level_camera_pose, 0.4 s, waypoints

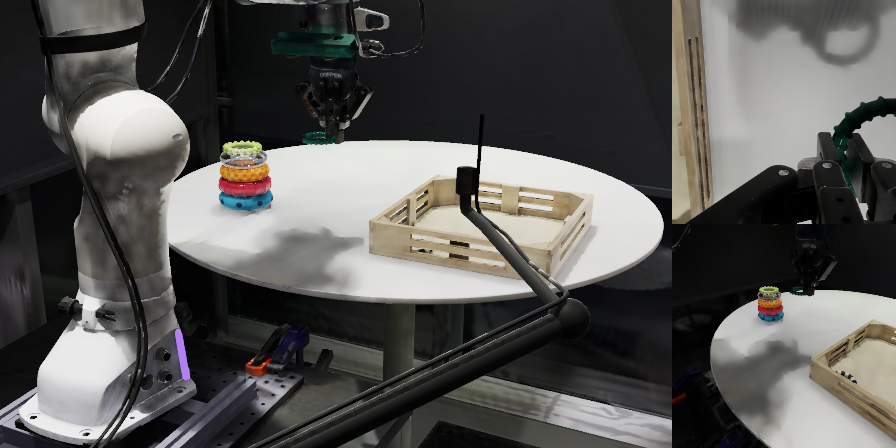R -2 350 1468, 2 100 -1, -90 2 43, 12. Camera 503, 0 32 95, 100 0 0
R500587617502600499410502543012

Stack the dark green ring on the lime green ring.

R469587635500600500411500545000
